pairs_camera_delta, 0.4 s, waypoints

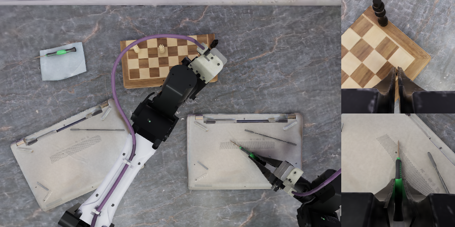R 246 128 701, -77 -55 33, 57 -82 -4, 11. L 79 -118 657, 57 -61 55, 72 69 2, 3. Camera 739, 0 3 -100

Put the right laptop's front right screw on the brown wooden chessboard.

R: position x=+0 y=+1 z=+7 rotation rx=-0.5 ry=+0.6 rz=+0.7 grip=-11 | L: position x=-8 y=-7 z=+8 rotation rx=+0.8 ry=+0.2 rz=-4.1 grip=-2
